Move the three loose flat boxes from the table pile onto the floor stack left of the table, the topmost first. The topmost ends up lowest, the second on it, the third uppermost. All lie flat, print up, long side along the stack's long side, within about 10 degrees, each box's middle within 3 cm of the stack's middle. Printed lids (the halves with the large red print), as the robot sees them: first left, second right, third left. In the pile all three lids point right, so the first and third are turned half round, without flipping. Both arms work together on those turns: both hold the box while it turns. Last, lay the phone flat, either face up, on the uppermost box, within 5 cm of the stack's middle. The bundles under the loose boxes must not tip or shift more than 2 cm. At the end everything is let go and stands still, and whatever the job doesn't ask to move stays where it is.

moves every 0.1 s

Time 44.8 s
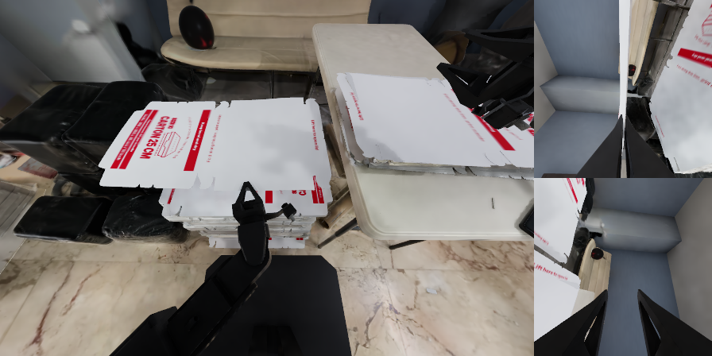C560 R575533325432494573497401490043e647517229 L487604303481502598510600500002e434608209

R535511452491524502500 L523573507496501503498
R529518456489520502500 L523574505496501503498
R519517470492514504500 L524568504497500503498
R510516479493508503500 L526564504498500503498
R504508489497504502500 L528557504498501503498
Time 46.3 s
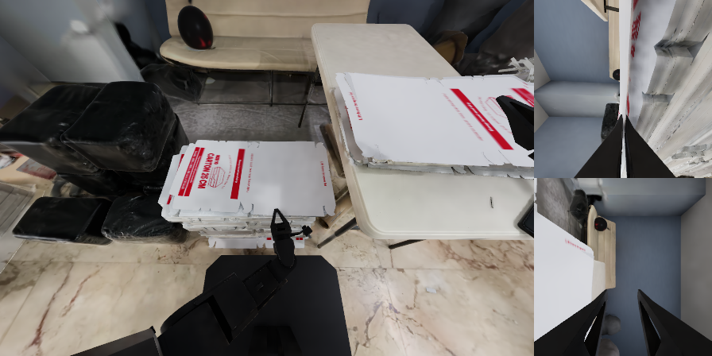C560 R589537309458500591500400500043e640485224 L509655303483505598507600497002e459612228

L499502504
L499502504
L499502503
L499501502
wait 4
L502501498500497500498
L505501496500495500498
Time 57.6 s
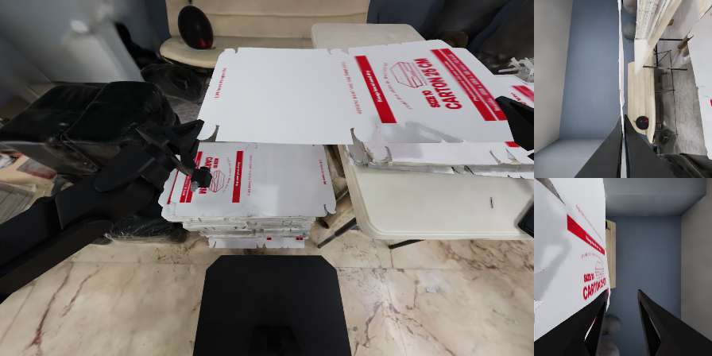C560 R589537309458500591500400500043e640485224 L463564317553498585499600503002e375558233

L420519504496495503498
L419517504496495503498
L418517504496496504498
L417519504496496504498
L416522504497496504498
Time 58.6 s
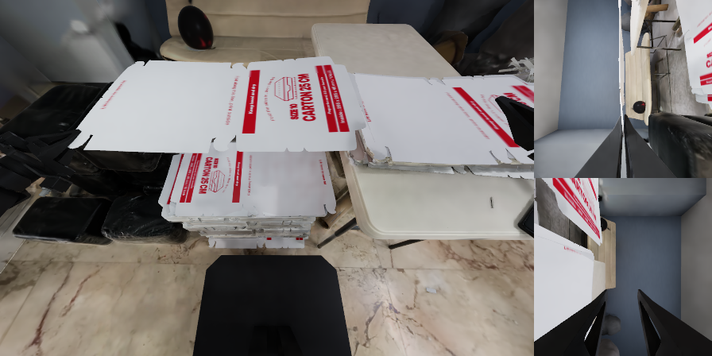C560 R589537309458500591500400500043e640485224 L394575318551500586498600501002e366522227

L470567493498495500498e505573474
L485572493499496501498e511578479
L494575492500495498498
L499578492499497500498
L503583490497497500498
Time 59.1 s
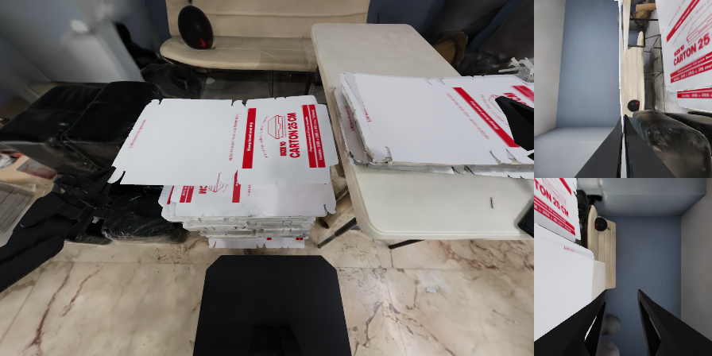C560 R589537309458500591500400500043e640485224 L392607314551499586498600502002e373556220

L505584489496496500498
L511577489497497501498
L515571490497497501498
L520563491496497500498
L523558491496498500498
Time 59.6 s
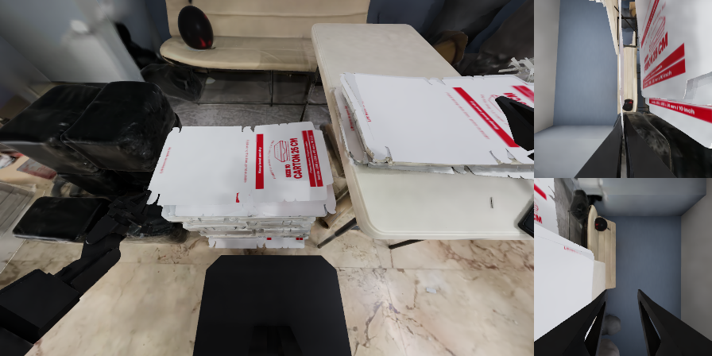C560 R589537309458500591500400500043e640485224 L401637311549499587498600502002e388581224

L521550491496500500498
L516547493496499501498
L508536494497499501498
L503531495496498500498
L498520496497497500498
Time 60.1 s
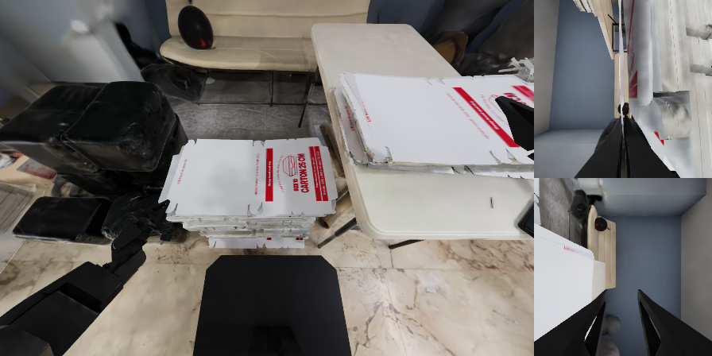C560 R589537309458500591500400500043e640485224 L408652309550500586498600501002e400592231

L497514497497497500498
L498509497
L500507498
L501506498
L502506498
L502507498
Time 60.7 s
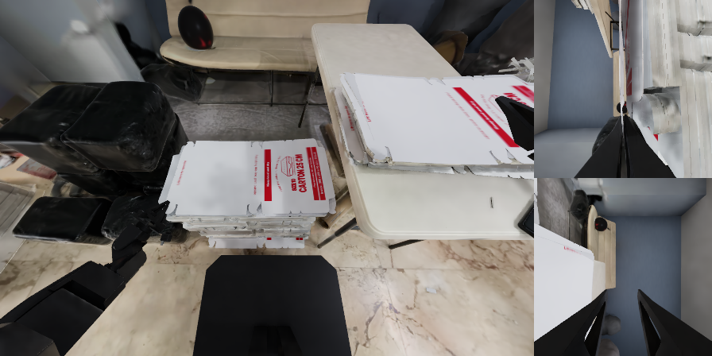C560 R589537309458500591500400500043e640485224 L407653309549502587497600500002e401592232

L502506498
L501504499
L500502499
hold
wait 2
L500501499498500501522
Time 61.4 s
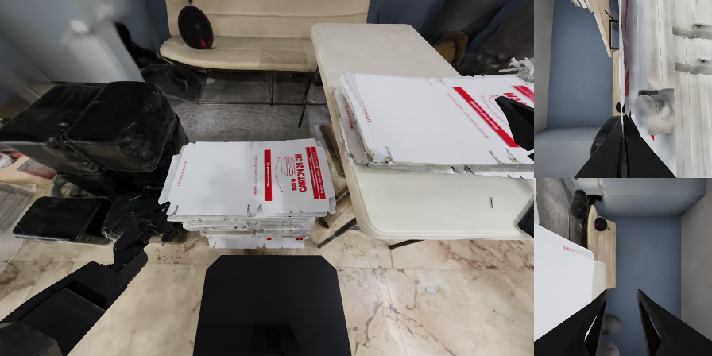C560 R589537309458500591500400500043e640485224 L407654309547502588498600499005e400592231

L500500499497500502522
L506497496491504506516
L500498494485502509500
L501493491484505509500
L504491492484504509500
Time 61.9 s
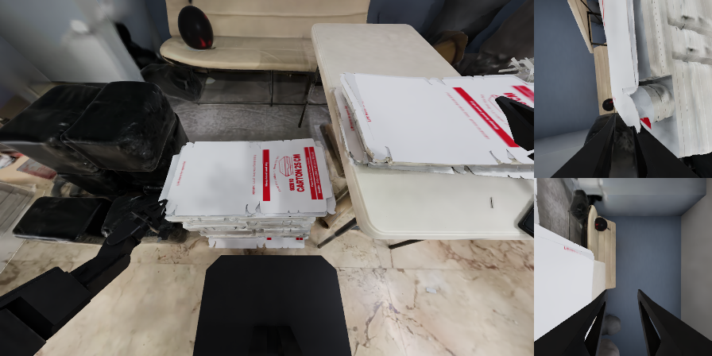C560 R589537309458500591500400500043e640485224 L405654309544527586487596476023e389581226

L505490487489504506500
L502491480494505504500
L495501473495502503500
L491504470497502502500
L491504477
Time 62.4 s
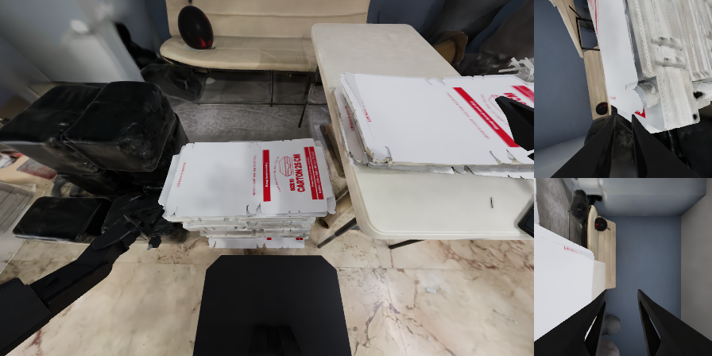C560 R589537309458500591500400500043e640485224 L404652301546535581482594470023e381572222

L490503486
L491502492
L492503494
L493503495
L492503494
L492503494
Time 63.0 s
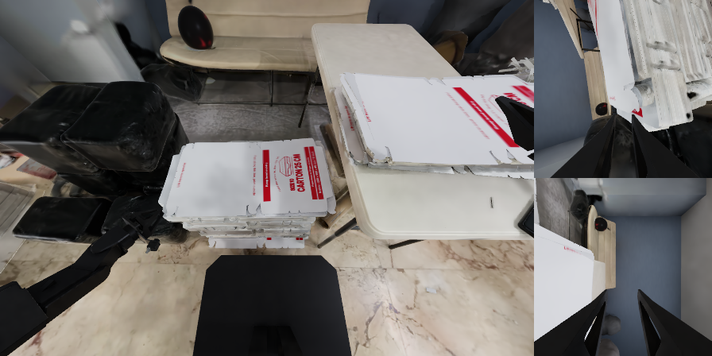C560 R589537309458500591500400500043e640485224 L404652300546535581482593470023e381572221

L493503495
L494502496
L497502498
L499502498
L499502499
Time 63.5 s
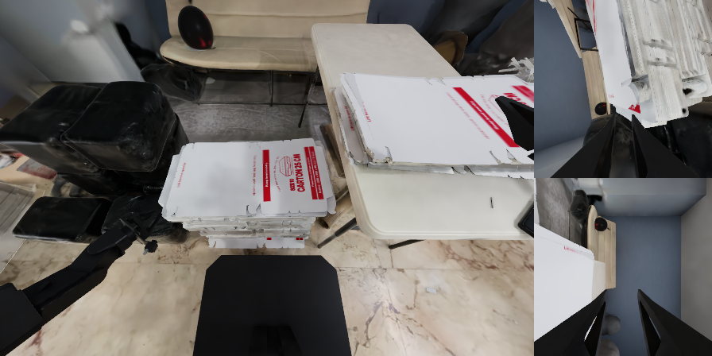C560 R589537309458500591500400500043e640485224 L402652299546537581481593469023e380571220

hold
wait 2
L500498500500500500513
L500495500500500500513
L502482500500500500507
L507470502
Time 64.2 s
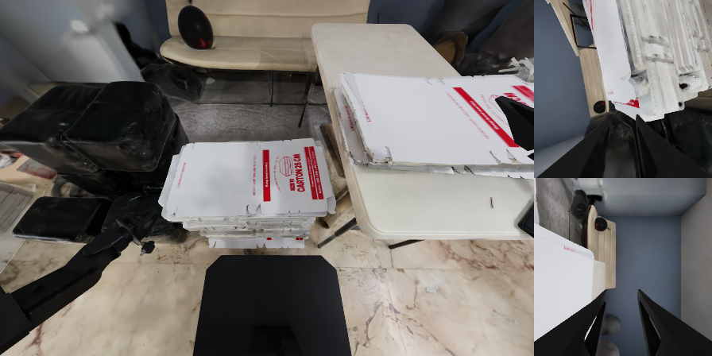C560 R589537309458500591500400500043e640485224 L400649297543539581479592466035e378567220

L520456507502505497500
L530449511503507496500
L547450517504510494500
L558455518503513494500
L568460522504514493500
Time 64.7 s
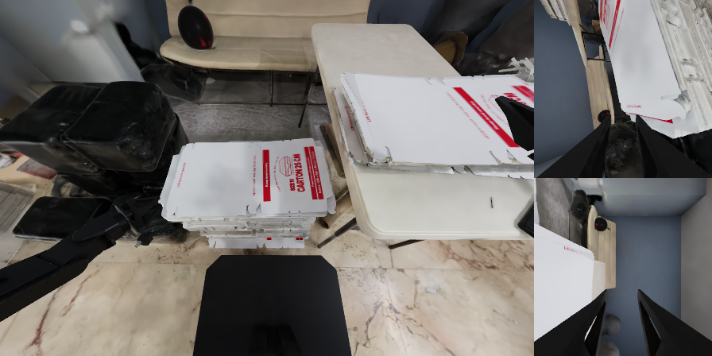C560 R589537309458500591500400500043e640485224 L415631303555537575479593469035e372555222

L574459526506516493500
L573462525505516493500
L575464524505516493500
L578465522505517492500
L577463522505517492500
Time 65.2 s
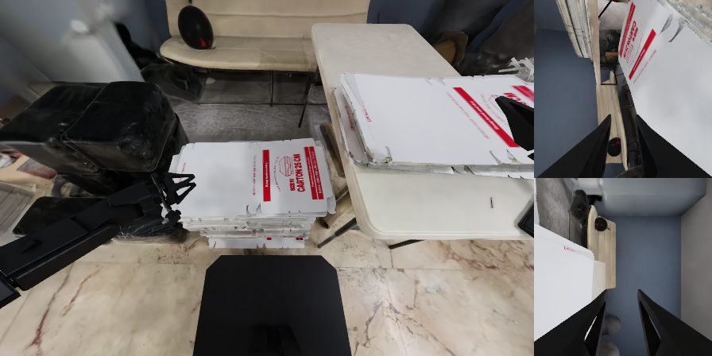C560 R589537309458500591500400500043e640485224 L447616314575530559479595478035e375561232

L574463523506516493500
L574462522506516493500
L574464521505516493500
L573463521505516493500
L572464521505516494500
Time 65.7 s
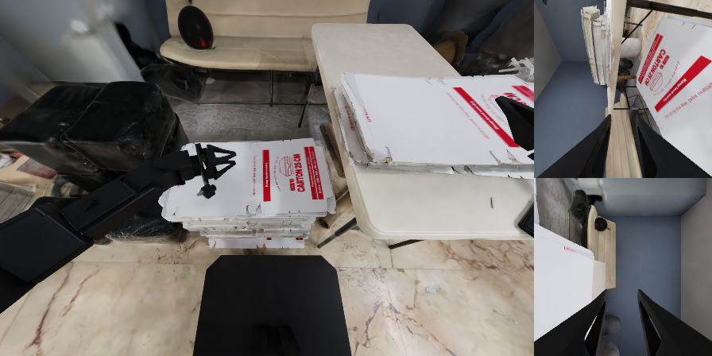C560 R589537309458500591500400500043e640485224 L480601325590520538483598487035e387572251

L570466521505515495500
L567468523504514495500
L566470523503515495500
L566470524503514496500
L566471524504514496500
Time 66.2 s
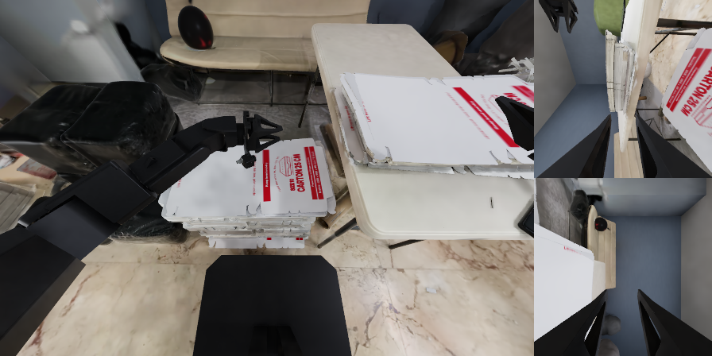C560 R589537309458500591500400500043e640485224 L512586335599511513489599495035e408576275

L565474521504513496500
L564479521502511497500
L562485514502508498500
L560490511502505499500
L555496503501504500500
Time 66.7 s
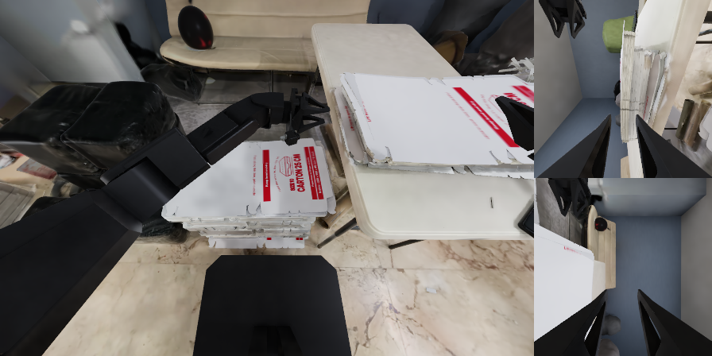C560 R589537309458500591500400500043e640485224 L542578341600506498494600498035e433574292

L552500501
L544500498
L538499498
L527498499
L521496500
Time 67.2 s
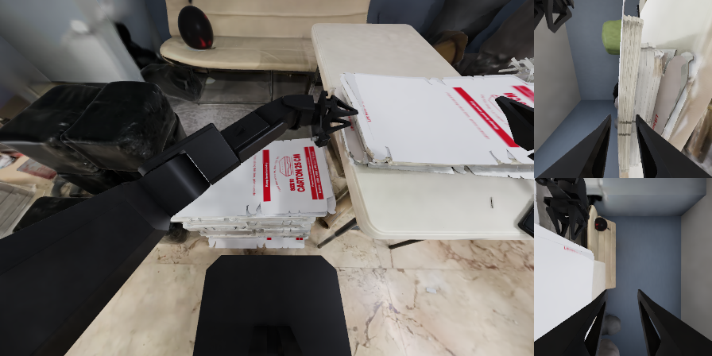C560 R589537309458500591500400500043e640485224 L558580341600506497494600498035e447573296

L514496500
L510496499
L507495499
L506494499
L507494498
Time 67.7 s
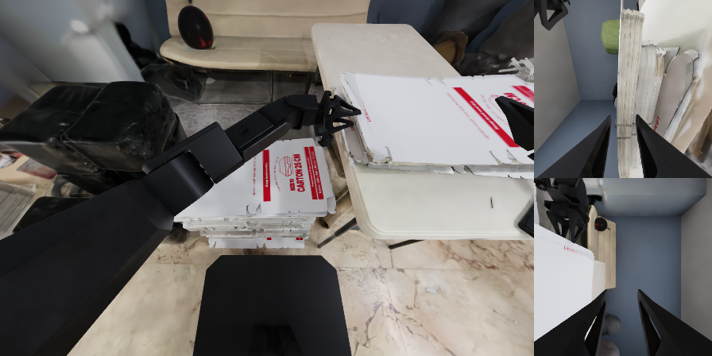C560 R589537309458500591500400500043e640485224 L560580341600507497493600498035e449573297

L506495498
L503498498
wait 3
L500499500
L499499501
L499499501500500500465
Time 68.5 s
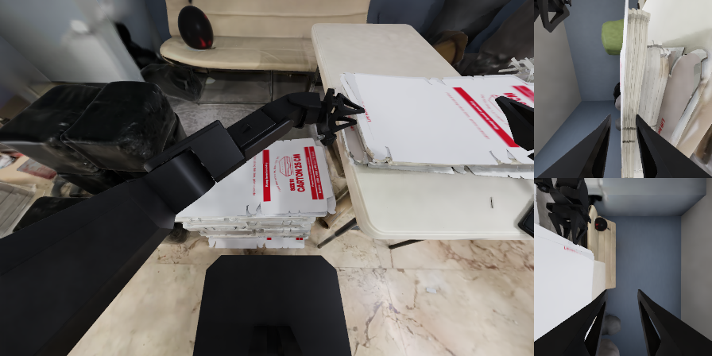C560 R589537309458500591500400500043e640485224 L561579341600507496493600499027e450572297

L499500500500500500465
L499501500500500500480
hold
hold
hold
R499502500 L499498500
